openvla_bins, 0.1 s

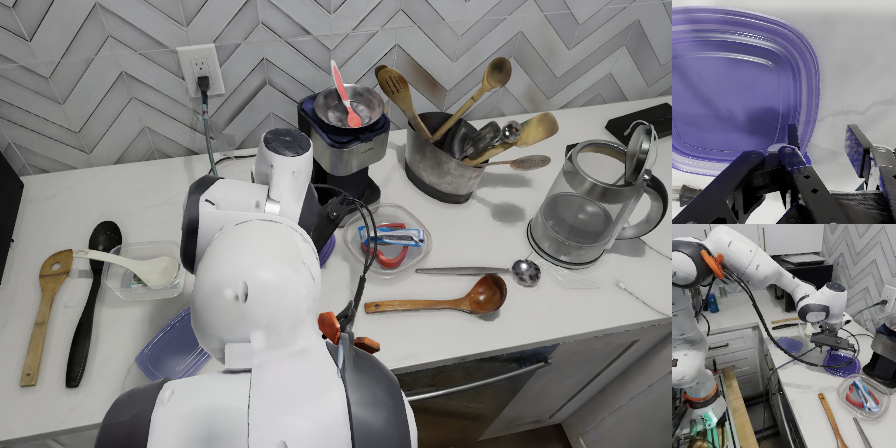R -128 67 972, -17 55 82, -49 68 -55, 39. Camera 865, 0 -62 -78

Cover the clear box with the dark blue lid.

127 130 131 128 129 129 114
